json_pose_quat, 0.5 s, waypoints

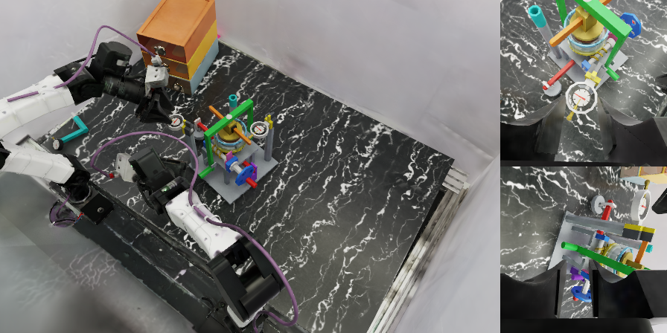R 170 57 187, 47 60 -65, 69 21 70, 30. L 271 161 237, 52 -69 -50, -80 -60 1, 41. Camera -167 -423 1105, 42 31 -85, 60 -80 1
{"right": {"position": [0.170, 0.057, 0.187], "rotation": [0.050, 0.468, 0.777, 0.418], "gripper": 0.030}, "left": {"position": [0.271, 0.161, 0.237], "rotation": [0.228, 0.777, -0.382, 0.445], "gripper": 0.041}}

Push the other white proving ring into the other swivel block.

{"left": {"position": [0.231, 0.165, 0.219], "rotation": [0.223, 0.781, -0.420, 0.404], "gripper": 0.000}}
